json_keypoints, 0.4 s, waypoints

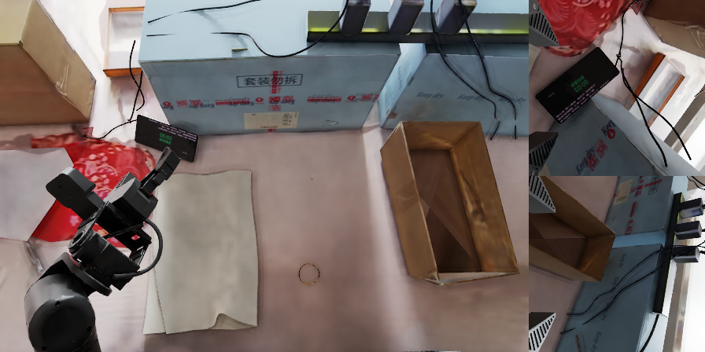R 266 -448 276, 75 31 -58, 38 -93 -1, 108. L 450 248 105, 80 -7 -59, 28 -84 47, 98. Camera 156 38 762, 36 -2 -93, -5 -100 0
{"right": {"points": [175.6, -485.3, 346.0, 241.7, -388.8, 276.6, 289.9, -507.2, 275.7]}, "left": {"points": [354.3, 256.6, 176.1, 466.6, 198.7, 132.7, 434.1, 297.0, 76.8]}}

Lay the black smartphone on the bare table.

{"left": {"points": [412.8, 277.1, 177.1, 522.7, 228.6, 120.2, 461.7, 300.6, 55.7]}}
